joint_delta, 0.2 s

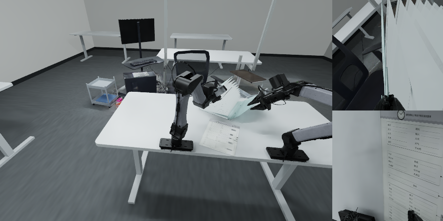R joints 31 52 49 -47 -24 62, 183 -121 205, 30 65 -70, -26 -65 -71, 30. L joints -37 92 35 54 -8 39, 373 51 200, 87 -49 -7, -42 -65 -63, 2. Camera -690 295 715, 83 9 -55, 11 -99 0

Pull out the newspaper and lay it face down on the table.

R407648668448421423499 L500500500500500500498
